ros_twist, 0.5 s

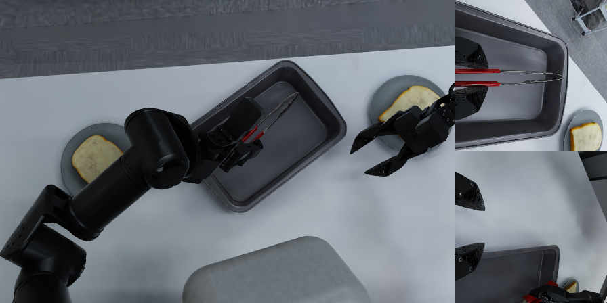R 360 -262 121, -31 63 -71, 80 58 16, 49. L 426 -27 100, 37 -44 -82, -75 -66 1, 23. Camera 156 35 1123, 23 -1 -97, -3 -100 0

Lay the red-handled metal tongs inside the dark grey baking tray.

right_twist: {linear: {x: 0.000, y: 0.000, z: 0.000}, angular: {x: 0.00, y: 0.00, z: 0.00}}
right_gripper: {position: 0.050}
left_twist: {linear: {x: 0.002, y: -0.009, z: -0.013}, angular: {x: 0.02, y: -0.01, z: -0.02}}
left_gripper: {position: 0.000}
